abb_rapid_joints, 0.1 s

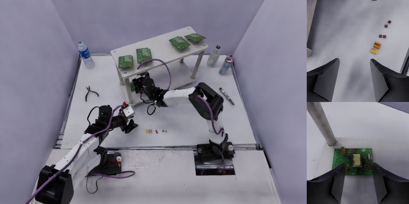R joints 50 117 70 30 23 7, 412 83 125, 87 42 -27, 44 -90 1, 45. L joints -25 44 15 -4 39 22, 177 122 103, 35 -84 -42, -92 -39 1, 53. Camera -204 70 941, 50 -7 -86, -10 -99 1
T_ROB_R: MoveAbsJ [49.6,117.2,70.2,30.0,22.6,6.8], vmax, fine, tool0;
T_ROB_R: g_MoveTo 45.4;
T_ROB_L: MoveAbsJ [-24.6,44.3,15.2,-3.8,38.6,21.5], vmax, fine, tool0;
T_ROB_L: g_MoveTo 52.6;

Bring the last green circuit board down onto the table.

T_ROB_R: MoveAbsJ [49.7,117.5,70.2,29.5,21.8,6.6], vmax, fine, tool0;
T_ROB_R: g_MoveTo 46.0;
T_ROB_L: g_MoveTo 53.3;
